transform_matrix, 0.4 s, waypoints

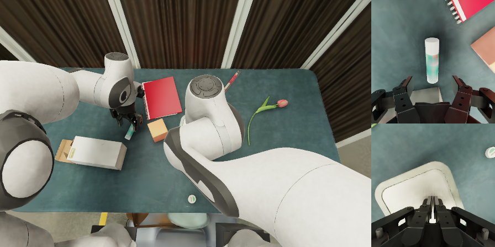R 374 -52 179, 0 0 -100, -86 51 0, 4. L 453 242 69, -32 10 -94, -31 -95 0, 60. Camera 137 -22 863, 39 2 -92, 4 -100 0
right matrix: -0.513 -0.859 -0.001 0.374 -0.859 0.513 0.003 -0.052 -0.002 0.002 -1.000 0.179; gripper: 0.004
left matrix: 0.893 -0.311 -0.325 0.453 -0.293 -0.950 0.104 0.242 -0.341 0.003 -0.940 0.069; gripper: 0.060

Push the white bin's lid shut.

right matrix: -0.408 -0.913 -0.006 0.379 -0.913 0.408 0.004 -0.042 -0.001 0.007 -1.000 0.197; gripper: 0.062
left matrix: 0.893 -0.311 -0.326 0.454 -0.294 -0.950 0.103 0.242 -0.341 0.004 -0.940 0.042
